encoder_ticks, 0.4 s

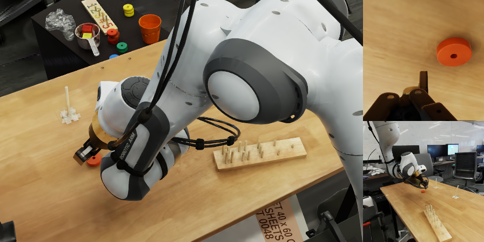R joints 28 37 -1 -125 3 192 -1, 593 301 47, 44 22 -87, -44 90 0, 56. Camera -156 437 1003, 59 -28 -76, -44 -90 0
2371,2472,2037,631,2076,4230,2031,56

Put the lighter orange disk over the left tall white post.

2365,2511,2042,650,2074,4251,2032,56
